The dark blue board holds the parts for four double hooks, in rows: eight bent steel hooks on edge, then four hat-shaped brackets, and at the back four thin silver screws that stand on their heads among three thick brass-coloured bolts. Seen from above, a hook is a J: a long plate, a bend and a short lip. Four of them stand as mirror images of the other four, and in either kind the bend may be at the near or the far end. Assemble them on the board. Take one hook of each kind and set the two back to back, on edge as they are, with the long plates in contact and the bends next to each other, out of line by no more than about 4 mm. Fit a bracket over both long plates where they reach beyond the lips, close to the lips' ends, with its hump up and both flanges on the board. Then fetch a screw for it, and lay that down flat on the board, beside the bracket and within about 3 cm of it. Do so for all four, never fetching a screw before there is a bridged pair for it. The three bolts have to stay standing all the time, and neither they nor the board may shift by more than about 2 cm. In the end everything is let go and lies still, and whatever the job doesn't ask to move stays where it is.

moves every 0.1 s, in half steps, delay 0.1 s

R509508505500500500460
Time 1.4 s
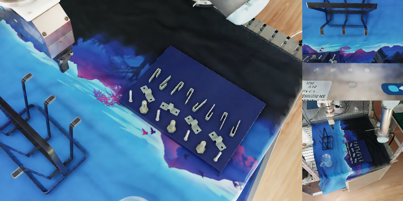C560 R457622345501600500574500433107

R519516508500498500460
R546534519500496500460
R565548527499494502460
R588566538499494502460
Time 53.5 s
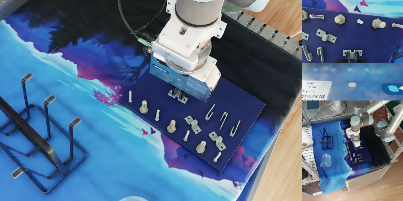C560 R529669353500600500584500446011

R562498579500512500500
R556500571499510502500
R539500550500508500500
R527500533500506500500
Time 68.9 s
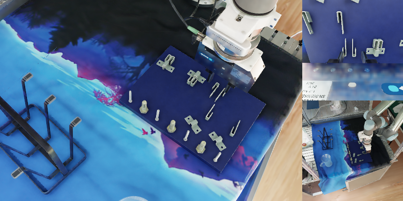C560 R554671359500600500579500439043

R508500494
R504498495
hold
hold
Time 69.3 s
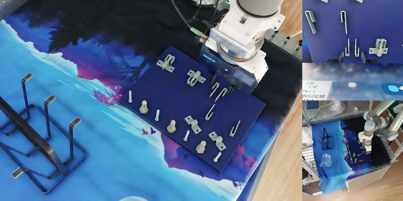C560 R555671358500600500579500439043

R501506498
R501510498
R500518500
R502522501
R502518501
R500512500
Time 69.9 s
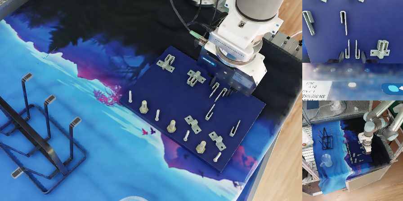C560 R555674358500600500579500439043

R500504500500500500470
R502504501500500500470
R500502503500500500482
R500502503500500500494
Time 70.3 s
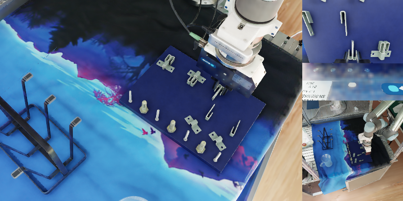C560 R555675357500600500579500439019

R500500503500500500494
R500500500500500500494
R500500500500500500504
R500500500500500500514
R500500500500500500510
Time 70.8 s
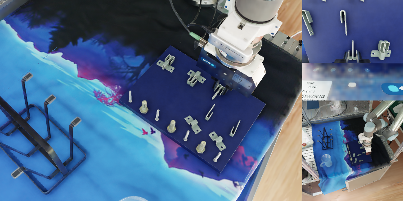C560 R555675358500600500579500439021

R500500500500500500505
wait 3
R500492500
R500486500
R498476499
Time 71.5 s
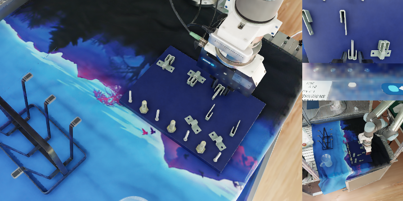C560 R555674358500600500579500439029

R500472497
R489474488500506500492
R481480479500510500492
R454490455500524500495
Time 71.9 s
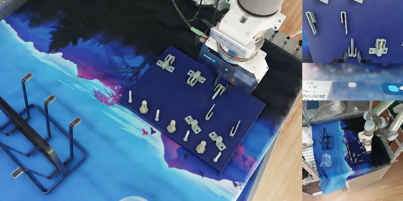C560 R554670357500600500578500438024

R437496438500536500500
R423498424500544500500
R425498424500544500500
R443498440497532500500
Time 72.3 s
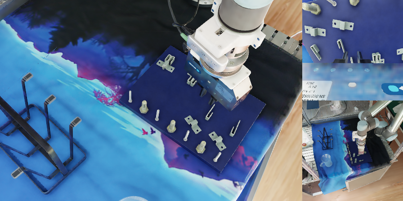C560 R541670345500600501560501420022

R460498460497522500500
R483498483500508500500
R492498491
hold
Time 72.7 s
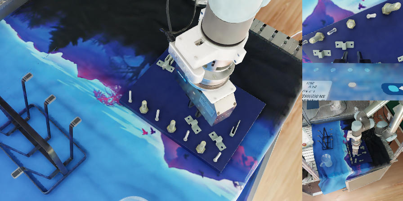C560 R536670340500600501552501415022

hold
hold
R499498494
R499498489
R499500476
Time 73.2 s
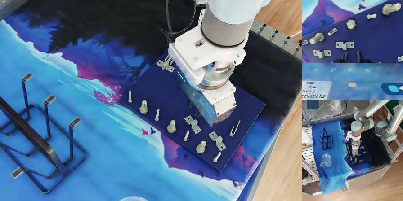C560 R536669339500600501552501415022

R498500465
R498506467
R499510479
R499518492
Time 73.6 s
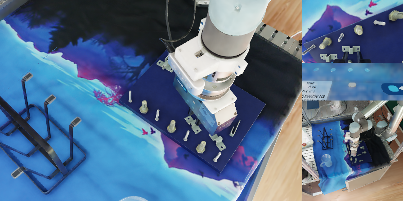C560 R536670334500600501552501415022

R500520497
R500520500
R502518501
R500512500
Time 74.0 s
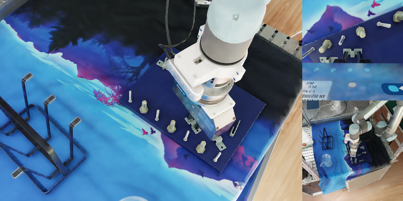C560 R536673333500600500552500415022

R500508503
R499504502500500500486
R499502502500500500486
R500500500500500500494
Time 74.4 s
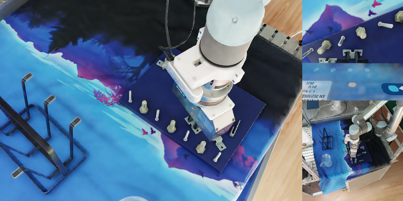C560 R536674333500600500552500415011

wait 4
R500494500
R500488500
R500478500
R498474499
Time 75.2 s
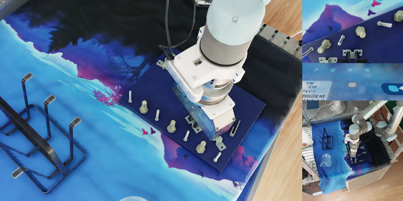C560 R536673333500600501552501415011

R506476508497496500500
R515482517497490500500
R537490546500476500500
R555496568500464500500
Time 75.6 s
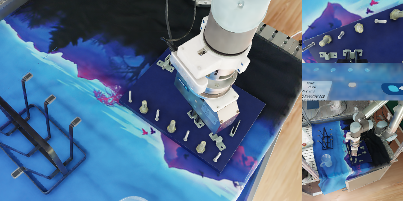C560 R538669337500600500557500418011

R567500583500456500500
R565500582500456500500
R549500560500466500500
R532498539500478500500
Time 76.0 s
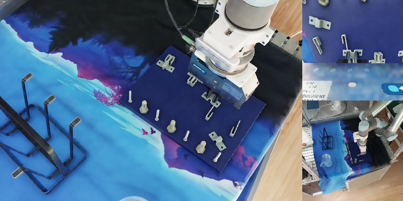C560 R548669350500600500575500434011

R513500516500490500500
R508500506
hold
hold
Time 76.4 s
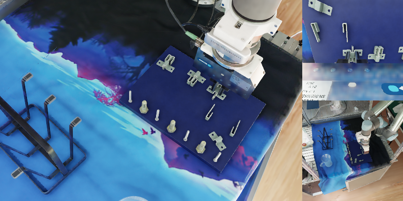C560 R551669353500600500579500439011

hold
R500502500
R500506500
R500508500
R500510500
R500510500
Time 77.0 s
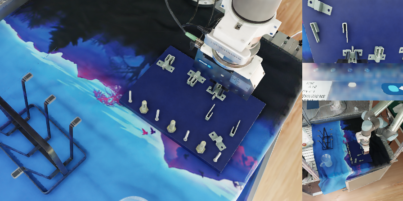C560 R551670353500600500579500439011

R500510500
R500510500
R500510500
R500510500
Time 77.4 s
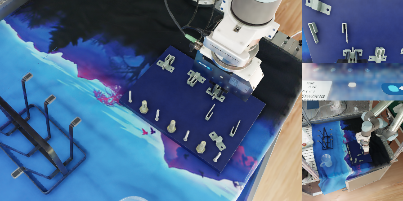C560 R551672353500600500579500439011

R500510500
R500508500500500500510
R500506500500500500510
R500502500500500500507
